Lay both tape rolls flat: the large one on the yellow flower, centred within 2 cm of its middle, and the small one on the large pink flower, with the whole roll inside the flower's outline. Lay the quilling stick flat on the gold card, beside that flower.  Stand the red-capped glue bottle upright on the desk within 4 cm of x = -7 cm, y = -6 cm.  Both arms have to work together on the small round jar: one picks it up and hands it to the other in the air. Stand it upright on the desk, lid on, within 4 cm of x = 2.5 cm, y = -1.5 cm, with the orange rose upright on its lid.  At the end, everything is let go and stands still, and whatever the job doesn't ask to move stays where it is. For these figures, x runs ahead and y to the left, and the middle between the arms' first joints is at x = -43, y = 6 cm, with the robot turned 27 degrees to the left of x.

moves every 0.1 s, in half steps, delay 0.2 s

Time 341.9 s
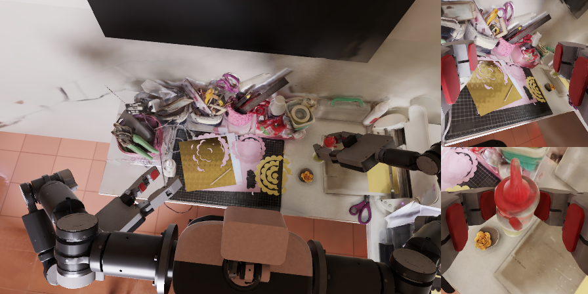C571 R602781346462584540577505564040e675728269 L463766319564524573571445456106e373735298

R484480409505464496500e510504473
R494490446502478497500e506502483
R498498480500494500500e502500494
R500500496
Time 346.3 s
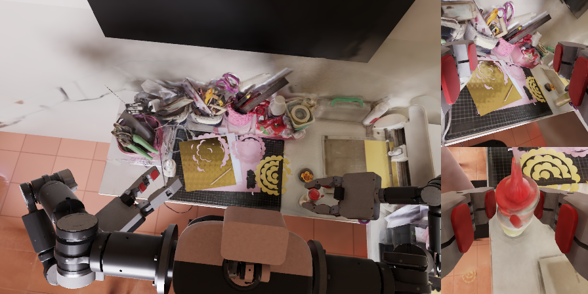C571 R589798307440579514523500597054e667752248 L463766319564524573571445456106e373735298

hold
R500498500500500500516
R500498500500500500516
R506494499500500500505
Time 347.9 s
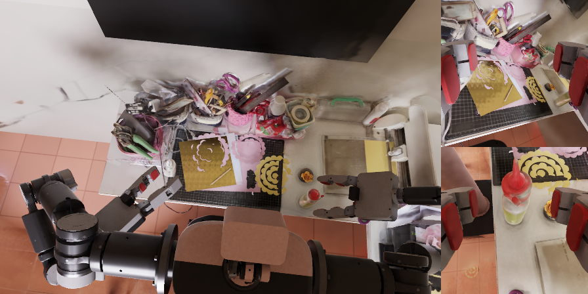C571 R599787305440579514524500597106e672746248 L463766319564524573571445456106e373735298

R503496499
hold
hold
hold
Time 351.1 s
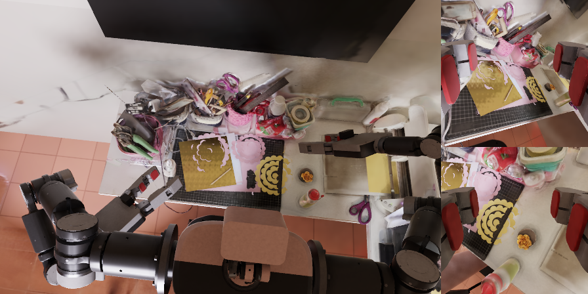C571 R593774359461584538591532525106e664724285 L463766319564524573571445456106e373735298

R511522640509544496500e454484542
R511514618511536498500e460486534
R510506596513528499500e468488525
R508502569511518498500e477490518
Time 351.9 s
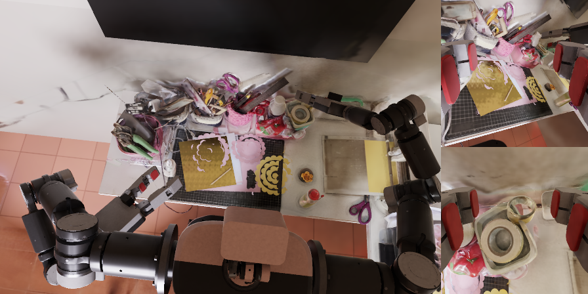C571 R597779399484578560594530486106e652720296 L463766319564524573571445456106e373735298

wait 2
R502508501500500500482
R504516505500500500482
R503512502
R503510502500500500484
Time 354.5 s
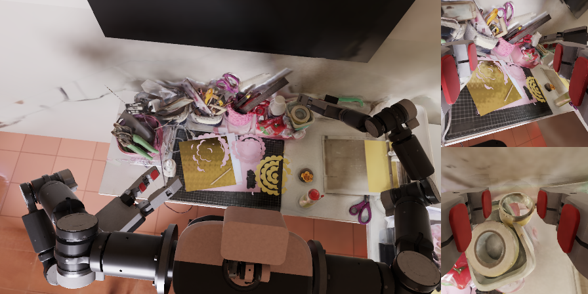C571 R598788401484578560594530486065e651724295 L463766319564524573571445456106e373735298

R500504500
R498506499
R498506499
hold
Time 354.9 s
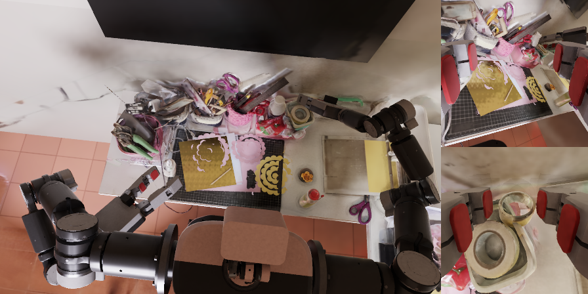C571 R597789401484578561594530487069e651725295 L463766319564524573571445456106e373735298

hold
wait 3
R502502501
R504500500501502503500
R503502499
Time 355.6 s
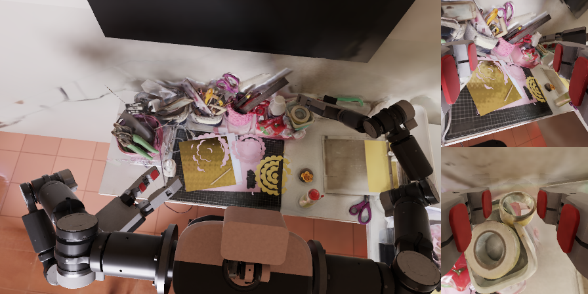C571 R597789402483577561594530487068e651725295 L463766319564524573571445456106e373735298

hold
R498502499499502502500
R498504499
hold
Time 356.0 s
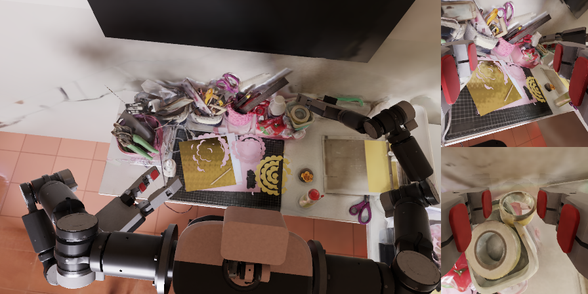C571 R597789402483577561594532486068e652726295 L463766319564524573571445456106e373735298

hold
hold
hold
hold
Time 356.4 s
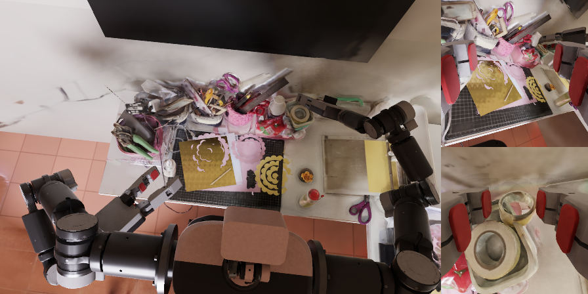C571 R597789402483577561594532486068e652726295 L463766319564524573571445456106e373735298

hold
R500502500502500501496
hold
R501502498500500500509
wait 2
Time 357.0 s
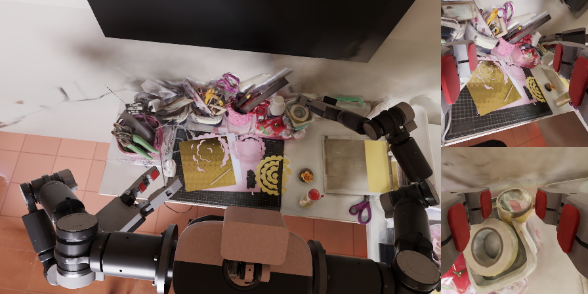C571 R596790401483577562593533486064e652726294 L463766319564524573571445456106e373735298

hold
hold
hold
hold
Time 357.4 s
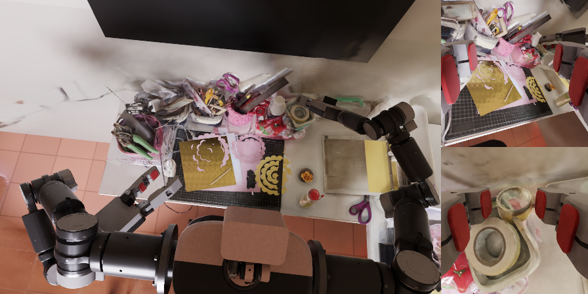C571 R596790401483577562593533485064e652726294 L463766319564524573571445456106e373735298

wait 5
R500500500500500500495
R500500500500500500495
hold
hold
hold
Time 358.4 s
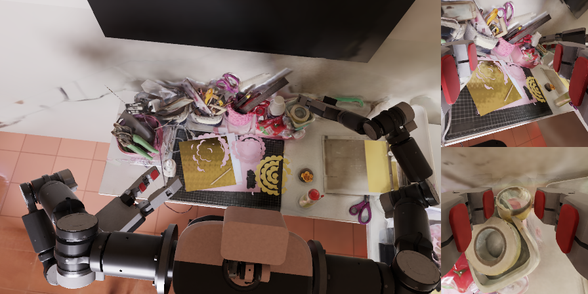C571 R596790401483577562593533485058e652726294 L463766319564524573571445456106e373735298

hold
hold
hold
R500500500500500500505
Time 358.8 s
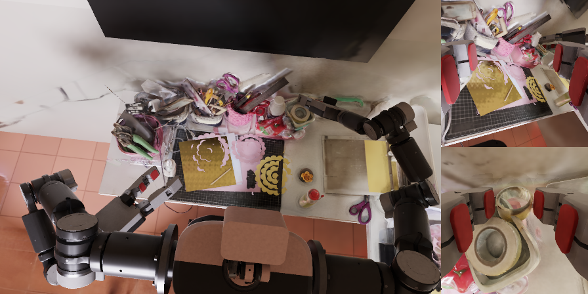C571 R596790401483577562593533485056e652726294 L463766319564524573571445456106e373735298

hold
hold
hold
hold
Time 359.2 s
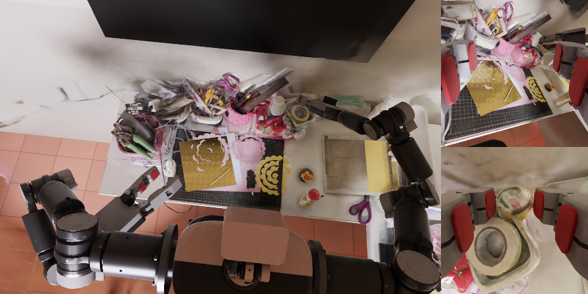C571 R596790401483577562593533485060e652726294 L463766319564524573571445456106e373735298

hold
hold
hold
hold
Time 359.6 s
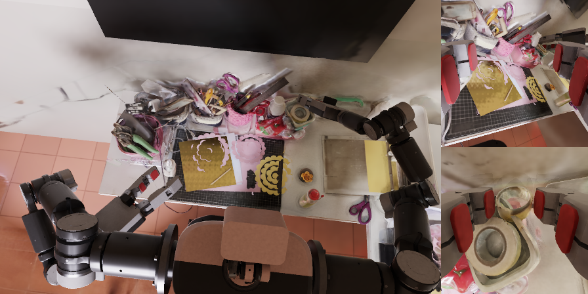C571 R596790401483577562593533485058e652726294 L463766319564524573571445456106e373735298

hold
hold
hold
hold
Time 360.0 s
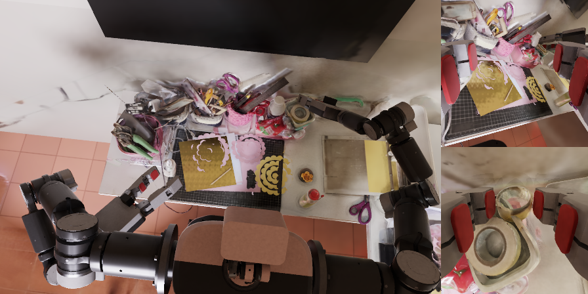C571 R596790401483577562593533485058e652726294 L463766319564524573571445456106e373735298

hold
hold
hold
hold
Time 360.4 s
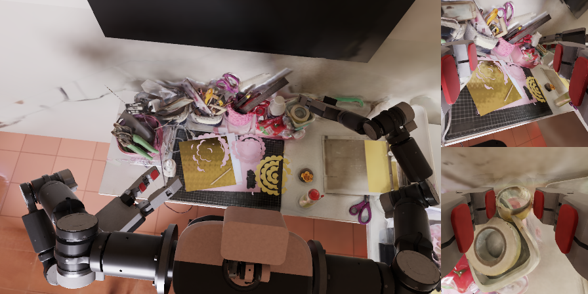C571 R596790401483577562593533485060e652726294 L463766319564524573571445456106e373735298

hold
hold
hold
hold
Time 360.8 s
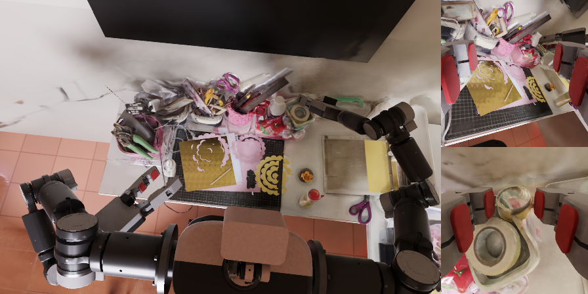C571 R596790401483577562593533485058e652726294 L463766319564524573571445456106e373735298

hold
hold
hold
hold
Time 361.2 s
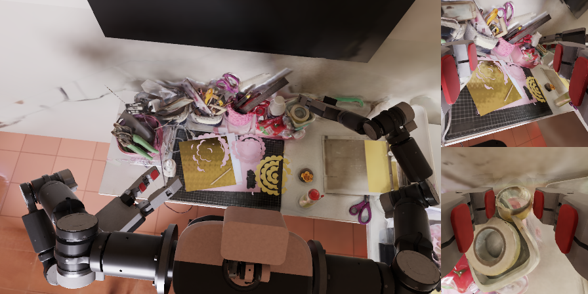C571 R596790401483577562593533485057e652726294 L463766319564524573571445456106e373735298

hold
hold
R500500500500500500505
hold
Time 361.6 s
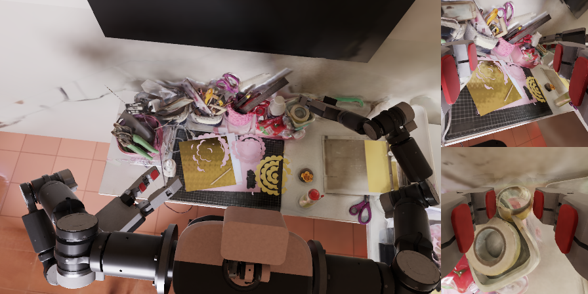C571 R596790401483577562593533485060e652726294 L463766319564524573571445456106e373735298

hold
hold
hold
hold
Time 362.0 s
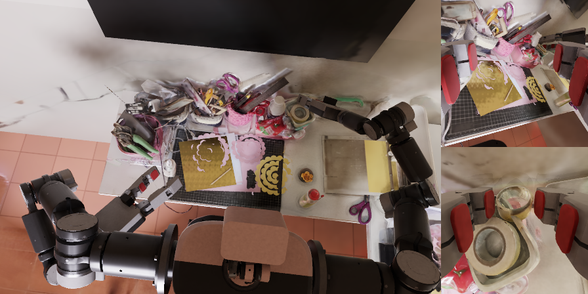C571 R596790401483577562593533485059e652726294 L463766319564524573571445456106e373735298

hold
hold
hold
hold
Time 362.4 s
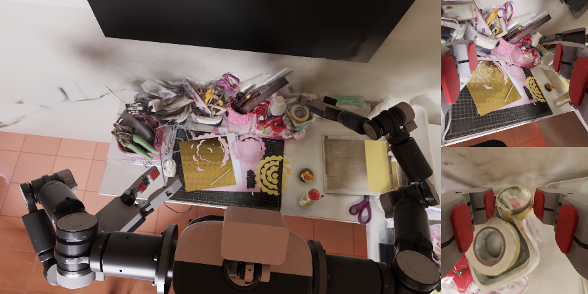C571 R596790401483577562593533485057e652726294 L463766319564524573571445456106e373735298

hold
hold
hold
hold
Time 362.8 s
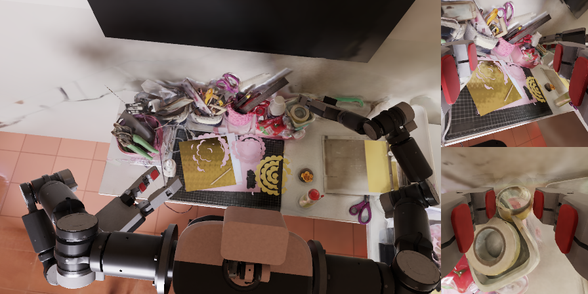C571 R596790401483577562593533485058e652726294 L463766319564524573571445456106e373735298

hold
hold
hold
hold
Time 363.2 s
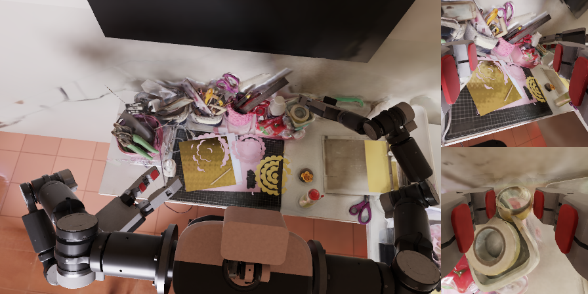C571 R596790401483577562593533485060e652726294 L463766319564524573571445456106e373735298

hold
hold
hold
hold
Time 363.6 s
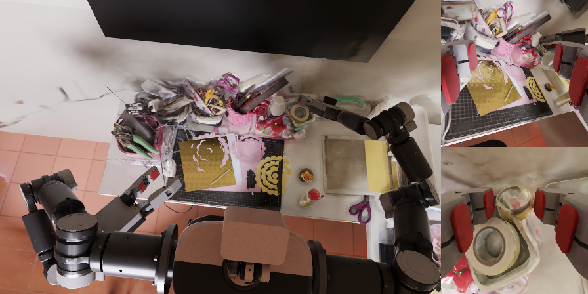C571 R596790401483577562593533485059e652726294 L463766319564524573571445456106e373735298

hold
hold
hold
hold
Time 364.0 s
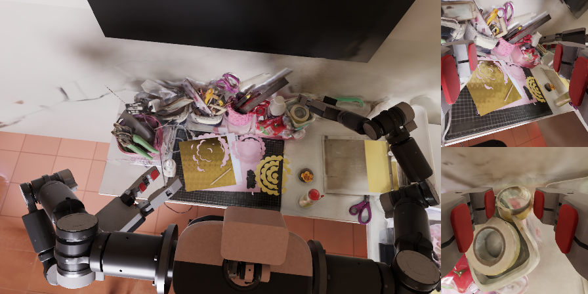C571 R596790401483577562593533485057e652726294 L463766319564524573571445456106e373735298

hold
hold
hold
hold
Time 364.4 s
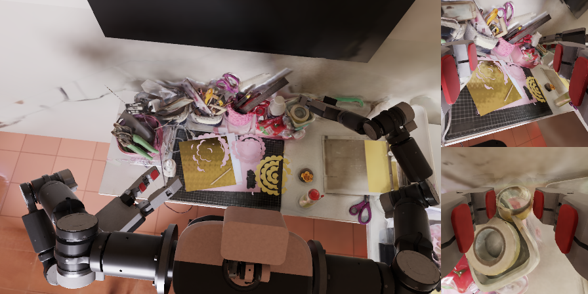C571 R596790401483577562593533485060e652726294 L463766319564524573571445456106e373735298

hold
hold
hold
hold
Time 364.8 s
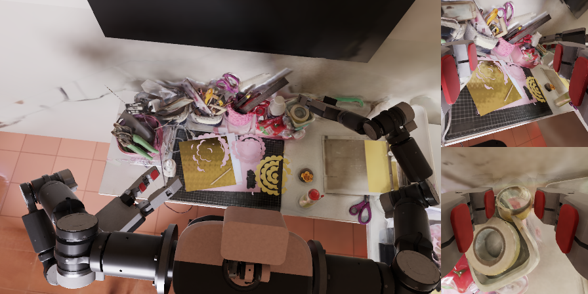C571 R596790401483577562593533485059e652726294 L463766319564524573571445456106e373735298

hold
hold
hold
hold
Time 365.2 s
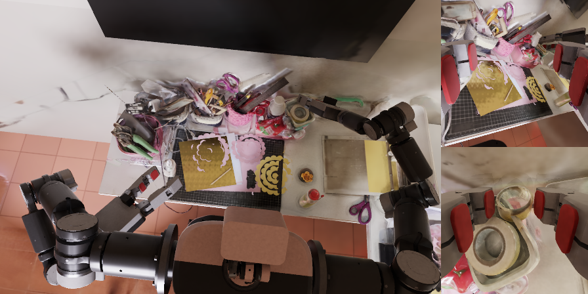C571 R596790401483577562593533485057e652726294 L463766319564524573571445456106e373735298

hold
hold
hold
R500500500500500500505
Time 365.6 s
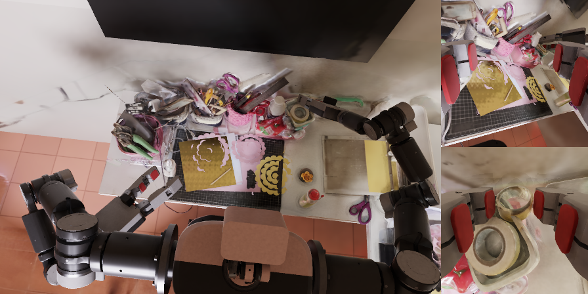C571 R596790401483577562593533485057e652726294 L463766319564524573571445456106e373735298

hold
hold
hold
hold
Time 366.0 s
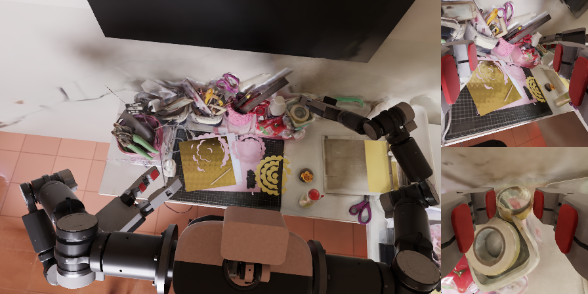C571 R596790401483577562593533485060e652726294 L463766319564524573571445456106e373735298

hold
hold
hold
hold
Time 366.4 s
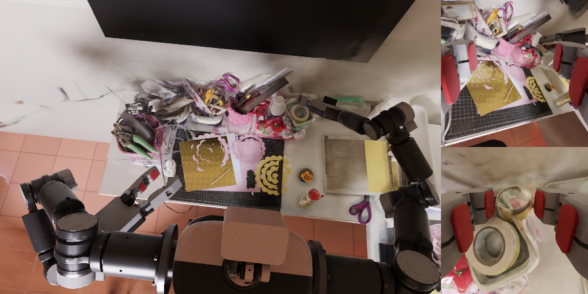C571 R596790401483577562593533485059e652726294 L463766319564524573571445456106e373735298

hold
hold
hold
hold
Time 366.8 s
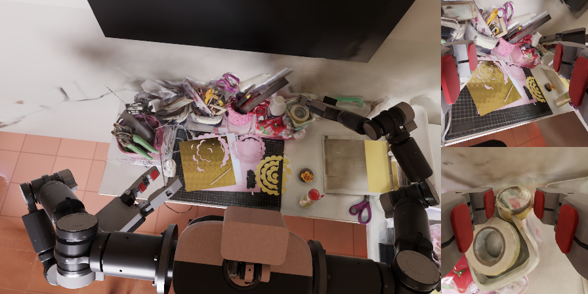C571 R596790401483577562593533485057e652726294 L463766319564524573571445456106e373735298

hold
hold
hold
hold
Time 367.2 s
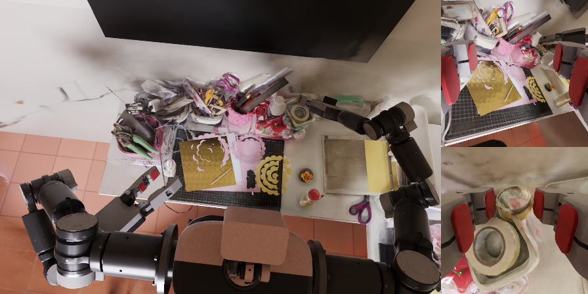C571 R596790401483577562593533485058e652726294 L463766319564524573571445456106e373735298

hold
hold
hold
hold
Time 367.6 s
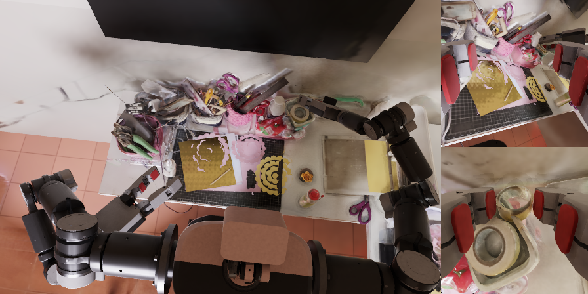C571 R596790401483577562593533485060e652726294 L463766319564524573571445456106e373735298

hold
hold
hold
hold
